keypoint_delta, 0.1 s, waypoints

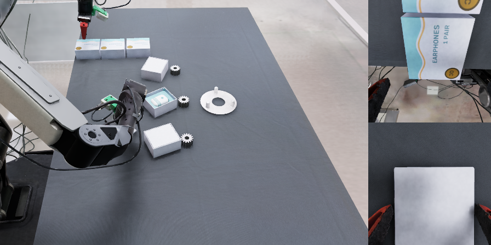R -191 806 771, -31 91 27, 66 0 75, 77. L -391 705 1236, -17 99 -3, 11 -1 -99, 99. Camera 820, 3 71 71, 100 -4 0

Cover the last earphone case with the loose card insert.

R508456508504500506494500496 L500500499500501498500499507
